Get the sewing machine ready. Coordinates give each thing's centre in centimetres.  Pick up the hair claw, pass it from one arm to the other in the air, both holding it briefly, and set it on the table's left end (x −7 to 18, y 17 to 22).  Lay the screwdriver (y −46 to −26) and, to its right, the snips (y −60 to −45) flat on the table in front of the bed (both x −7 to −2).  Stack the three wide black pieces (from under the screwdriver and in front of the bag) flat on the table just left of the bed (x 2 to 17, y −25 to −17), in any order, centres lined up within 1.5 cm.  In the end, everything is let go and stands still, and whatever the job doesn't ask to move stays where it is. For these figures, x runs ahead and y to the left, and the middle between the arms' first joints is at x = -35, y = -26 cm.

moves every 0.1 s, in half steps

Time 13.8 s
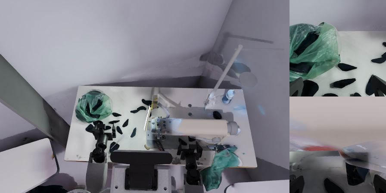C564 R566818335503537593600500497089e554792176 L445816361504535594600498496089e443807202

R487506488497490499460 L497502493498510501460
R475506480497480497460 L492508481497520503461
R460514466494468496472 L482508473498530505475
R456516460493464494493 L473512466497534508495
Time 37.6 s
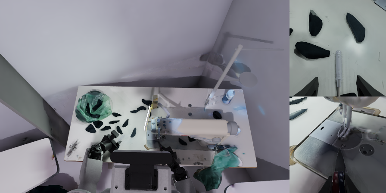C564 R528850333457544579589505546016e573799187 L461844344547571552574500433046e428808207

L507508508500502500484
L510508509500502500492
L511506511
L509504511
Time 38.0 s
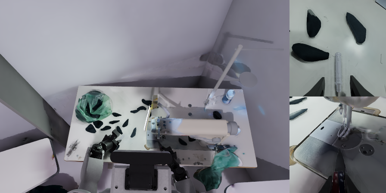C564 R528850333457544579589505546016e573799187 L462846345548571552574500432033e429809209

L508506510500502500500
L510506509
L509506511
L510506509500504500500
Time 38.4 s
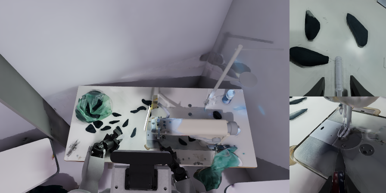C564 R528850333457544579589505546016e573799187 L463847347548571551573499432033e429809211

L509508507
L507510508e518506508
L504512505e520504503
L505510502
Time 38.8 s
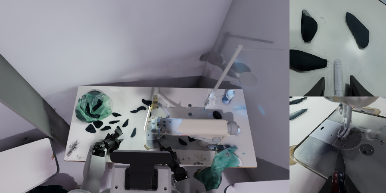C564 R528850333457544579589505546016e573799187 L465850348549571550572500431033e431810212

L503510501
L500512500
L500512500
L500512500
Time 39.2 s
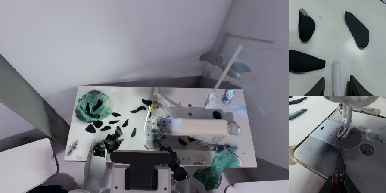C564 R528850333457544579589505546016e573799187 L465851348549571551572500430033e432810212

L500500500
L500500500
hold
hold
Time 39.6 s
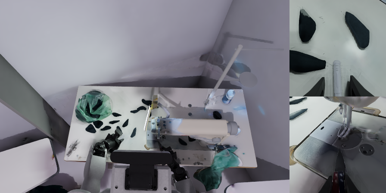C564 R528850333457544579589505546016e573799187 L465851348549571551572500431033e432810212

hold
L500500500500500500467
L500500500500500500467
L502500499500502500482
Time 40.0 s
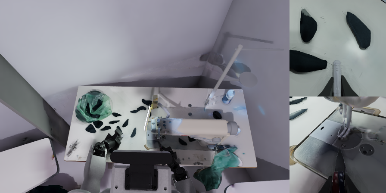C564 R528850333457544579589505546016e573799187 L465851349549571551572500431010e432810212

L502500499500502500491
L502500499502500499491
L502500499502500499491
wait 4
R505476496500498500490 L509476494500504500491
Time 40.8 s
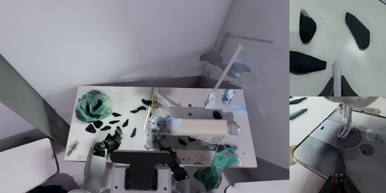C564 R528850333457544579589505546016e574798186 L465851348549570551572500430010e432810212

R509452490500496500490 L518452486500510500491
R526450472502486499490 L539456473500520500491
R541454462506478498490 L549478465503526501491
R547468457505476496490 L550498463501528502491
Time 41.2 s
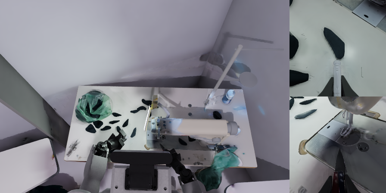C564 R534843326450546573584504555016e584793183 L474844343556570544562500421010e427809212

R543472452503476497490 L549500461498528501491
R539470452504474498490 L547498462501528502491
R536468455506476500490 L544494465503526501491
R542472455504476498490 L550494463501526502491
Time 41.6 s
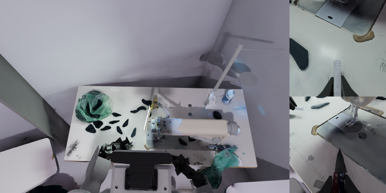C564 R543840316439546564574503568016e599783180 L484845334563571532546499411010e422808212

R546470453504474498490 L554494459501528502491
R538472461504476498490 L549492467502526499491
R536478492503476501490 L546492469502526499491
R534476521502472504490 L551494466501528502491
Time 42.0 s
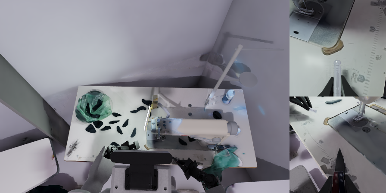C564 R552836309428546552561505579016e611775181 L495845326568571519528499404010e418808215

R534476536503476503490 L546494469501526502491
R532490541504480498490 L552496475502522499491
R514510529503478501490 L557498481503518501491
R505518524503476503490e519526557 L567498479501518502491
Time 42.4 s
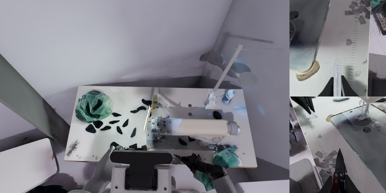C564 R557838313421546539547506588016e621776192 L506844320570571508512500401010e417809219

R507508523504486500490e504522537 L547498488500512500491
R506506526504486500490 L546502501
R502510521503482503490 L551504503
R505518522503482503490 L558504498
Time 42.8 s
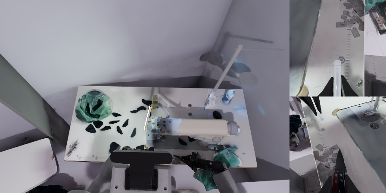C564 R558843315416546530537507593016e622780199 L516846318570571506508500400010e421811223

R506510526505486502490 L553498498e526510515
R505500522504490500490 L532500504e514506514
R500502515504494500490 L518508508
R496508510505494502490 L512516504
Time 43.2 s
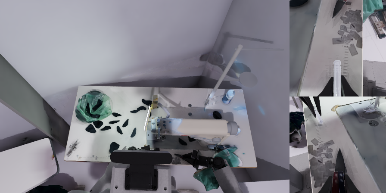C564 R560845317415546526532506595016e624781204 L522847318570571506509500400010e425812224

R495512509503496503490 L512518502
R497506510 L514512498
R496502510504496500490 L515508500
R494502511505496502490 L512510502
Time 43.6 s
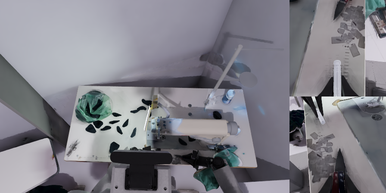C564 R560849317414546524530506595016e624782206 L524850318570571506509499400010e426812224

R494502513505496502490 L510510503
R496502510 L509508501
R495498509 L507504501
R494496507 L503502501
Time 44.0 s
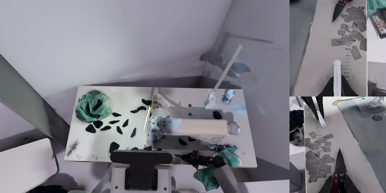C564 R560850318414545523528505596016e624783207 L525851318570571506509500400010e427813224

R493496505
R493496505
R495496504
R497496503
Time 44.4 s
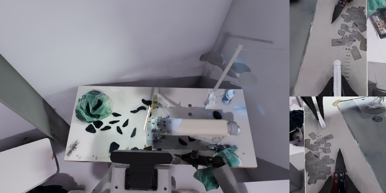C564 R560850319414545523528505596016e623784207 L525851318570571506509500400010e428813224

R499496503
hold
hold
hold
R500498500500500500532 L500502500500502500540
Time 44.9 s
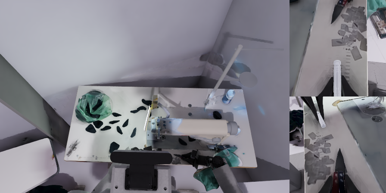C564 R560850319414545523528505596019e623784207 L526851318571571505508500400013e428813224

R500500500500500500532 L500502500500502500540
R500500500500500500526 L501502502500500500540
R500500500500500500507 L498502505500498500540
L498500505501498502539
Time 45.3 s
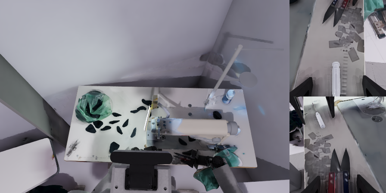C564 R560850319414545523528505596047e623784207 L526851317571570504507499400072e428813225

L497502503501498502525
L497502503502498499509
hold
hold
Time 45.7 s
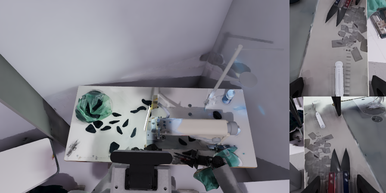C564 R560850319414545523528505596047e623784207 L526851318571570506508501400088e427813225

hold
hold
R504482498 L489474500
R508464499 L477448501500498500500
R511462495500508500500 L458442502502492499500
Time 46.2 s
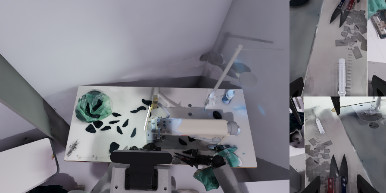C564 R560845320414544525529504596047e624782206 L523845320570571508510501401089e426812224

R513472490497514499500 L441456498502488499500
R509480485497518499500 L433472490497488499500
R507482484497516499500 L435476488497488499500
R507484484498518501500 L435472494499488498500
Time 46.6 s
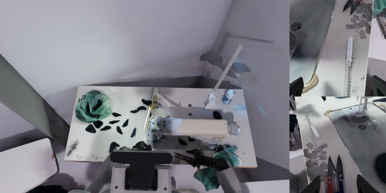C564 R563839319418545535540503592047e624779199 L509840321569571515521500402089e420809218

R507484486498518501500 L436470498501488497500
R510484487497518499500 L436480502501486497500
R508484488497518499500 L435486505501482497500
R509484490498520501500e464500454 L437486504501482497500
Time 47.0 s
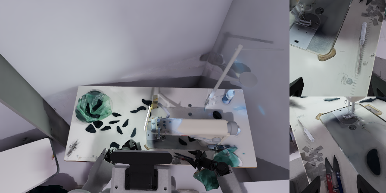C564 R566835319423546545552503585047e621777192 L494836324567571524533501406089e416806211

R503492490498512501500e465508467 L469490498501492497500
R503494490498512501500 L469496504503490497500
R508490493498514501500 L454498514502484495500
R511484491498518501500 L434498524503480497500
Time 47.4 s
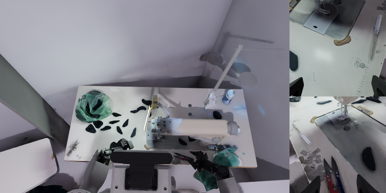C564 R567833318428546552560503580047e614777186 L482836328564570533543503410089e416804206

R511486491499520498500e446508457 L439504520502480495500e503490475
R506488489498518501500e433514456 L447506519504480494500
R506488489498520501500 L444512521502480495500
R503494490498512501500 L468506513501488497500
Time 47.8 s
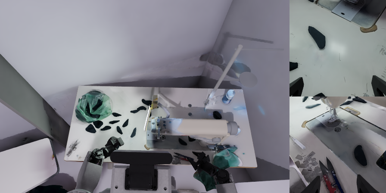C564 R569830317435546561570504572047e604779179 L470837333559568544556504417089e418803202

R506492493500512500500 L471504514502488495500
R514490497499516498500e439514473 L459504521504484494500
R516486496499520498500e421520469 L440506528505478496500
R501494491499514503500e428520477 L467506514501488497500
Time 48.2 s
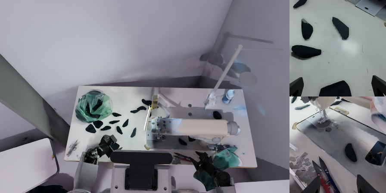C564 R572827317443546568577502564047e596781175 L459839338554566552566505425089e421804201

R498496490499512503500 L473504513502490495500
R509492494500516500500 L459504521504484494500
R516488496499520498500e432510480 L437508530505478496500
R506494493498510501500e431518489 L466504518503486497500
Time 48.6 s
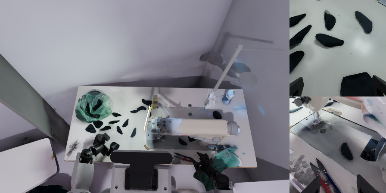C564 R574825316450547572582501557047e586782171 L449841342549564559575505434089e425804201

R504496494499512503500 L473502518502488495500
R508492499500518500500 L460504523504484494500
R512490497499520498500e426510489 L439506531505478496500
R506492493500510500500e431514495 L463504521504486498500
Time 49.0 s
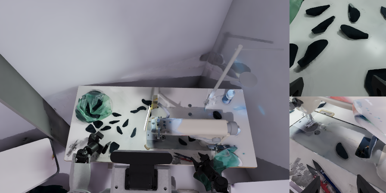C564 R575824316457547577588501548047e574784169 L439843346541563566582505443089e428806202

R504496494501512502500 L472500522505488496500
R508494499500518500500 L459502527504484494500e510508515
R512492497500520500500e428508499 L440506533507478495500e513510521
R505494496500510500500e437510504 L463502521504488498500
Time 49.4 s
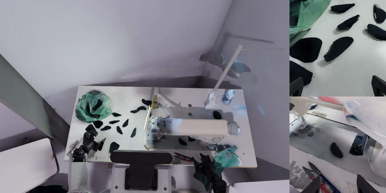C564 R577823315465547581592501539047e563786169 L429844351534560572589505454089e431807205

R504496494499512503500 L470500521503490497500
R508494499500514500500 L463500526505486496500
R510494498500514500500 L457502528505484496500
R507496495500512500500 L463502521505486496500
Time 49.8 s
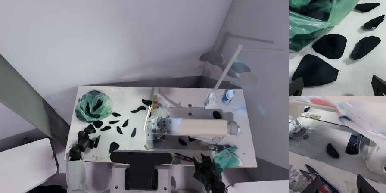C564 R578821315471546584595501532047e555786169 L420846355528559576593504463089e432809208

R505498496500508500500 L484498515503494497500
R504500494497506499500 L490498513503494497500
R505500496 L487498512504494498500
R503500497500504500500 L486498512504494498500
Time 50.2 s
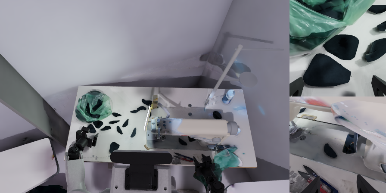C564 R578821315475547585596501528047e552786169 L416846357524558578595504468089e434810211

R503500497500504500500e484498498 L491498510
R502502495 L492494512503496497500
R503500497500504500500 L491494510
R503498497 L491496510504496498500
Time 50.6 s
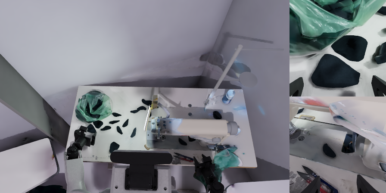C564 R579821315477547585597501526047e550786169 L413846359522557579596503471089e434810212

R503498497499504498500 L495498509
R503500497 L499496507
R503502497 L504494505
R500504496 L503492503
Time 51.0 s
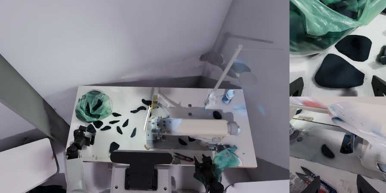C564 R579820315478547586597500525047e549786169 L412847359521557579596503472089e435811213

R500504496 L505494502
L503496503
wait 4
L502502504500498500500
L504506509
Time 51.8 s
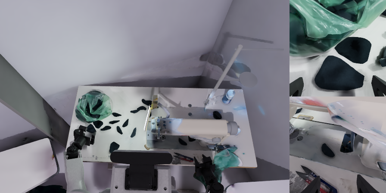C564 R579821315478547586597500524047e549786168 L412846360521556580596503472089e435811213

L504506509
L506510509
L504510509
L504510509
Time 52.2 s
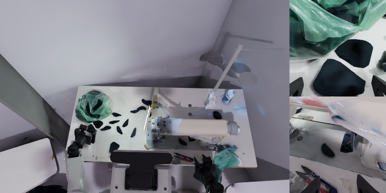C564 R579821315478547586597500524047e549786168 L413847362521556580596503472089e435811215

L504508509500498500500
L505510511
L506510509
L505512507
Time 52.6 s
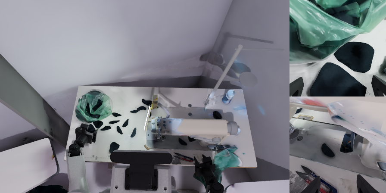C564 R579821315478547586597500524047e549786168 L414849364521556580596502473089e436812217

L500512504
L499516503
L501516502
L502516499
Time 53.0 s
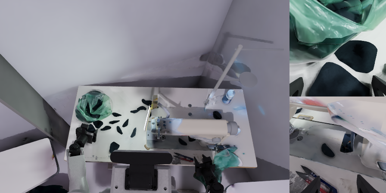C564 R579821315478547586597500524047e549786168 L414851364521556580596503473089e436812217

L502514499
L502514499
L502518499
L501516497
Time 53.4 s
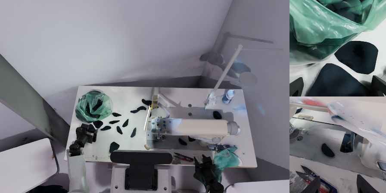C564 R579821315478547586597500524047e549786168 L414851365521554581596503473089e436812218

L500500500500500500500
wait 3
L502504499500500500495
L502504499500500500495
L502504499500500500492
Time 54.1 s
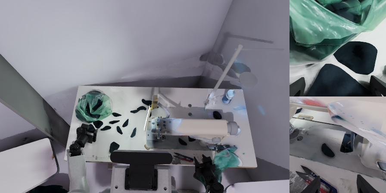C564 R579821315478547586597500524047e549786168 L414851365522554581596503473083e437812218

L500504500500500500492
L499504498500500500492
L499504498498500501492
L499504498498500501492
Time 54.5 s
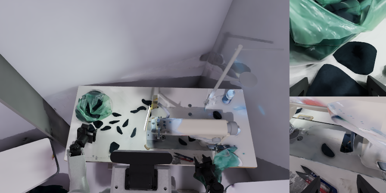C564 R579821315478547586597500524047e549786168 L414851365522554581596503472076e437812218

L500502500498500501492
L500502500500500500495
L499502498500500500495
L499504498500500500506
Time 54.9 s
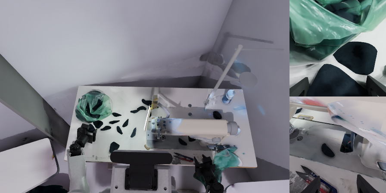C564 R579821315478547586597500524047e549786168 L414851365522554581596503472075e437812217

L500502500
L493488477
L487476451
L518468448500504500500
L547472455500508500500
